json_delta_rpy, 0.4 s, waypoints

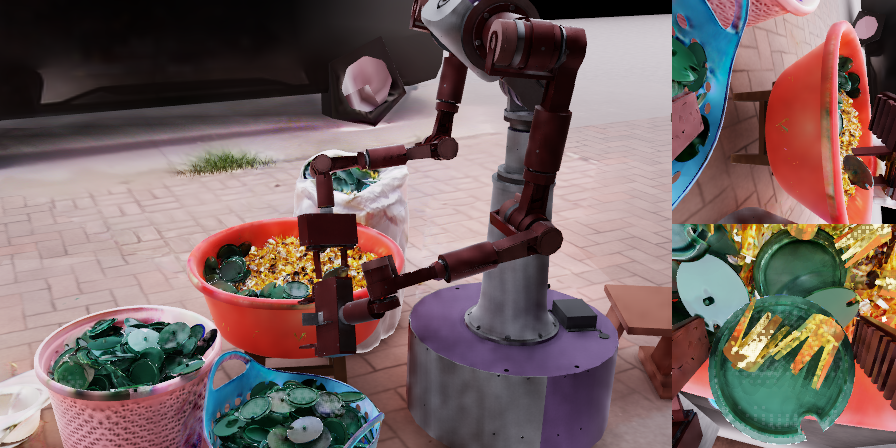R 351 -31 459, -4 45 -89, -87 -46 -19, 75. L 443 286 478, 49 -72 -49, -1 -56 83, 92. Camera 541 1834 1284, -10 -93 -34, -99 11 0

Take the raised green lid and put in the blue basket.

{"right": {"position": {"x": -1.7, "y": 8.7, "z": 3.1}, "rotation": {"roll": 14.9, "pitch": 4.3, "yaw": -7.9}, "grip": 0.61}, "left": {"position": {"x": -1.2, "y": -16.1, "z": 10.1}, "rotation": {"roll": -7.0, "pitch": -0.2, "yaw": 0.0}}}
